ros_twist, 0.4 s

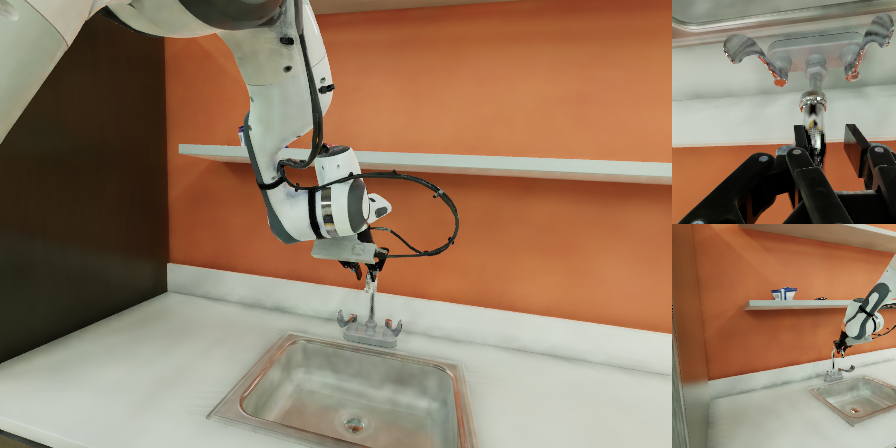R 711 -209 210, 53 -14 -84, 14 99 -8, 34. Camera -76 -352 454, 95 28 -15, 29 -96 5

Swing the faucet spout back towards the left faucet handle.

twist: {linear: {x: 0.000, y: 0.000, z: 0.000}, angular: {x: 0.00, y: 0.00, z: 0.00}}
gripper: {position: 0.034}
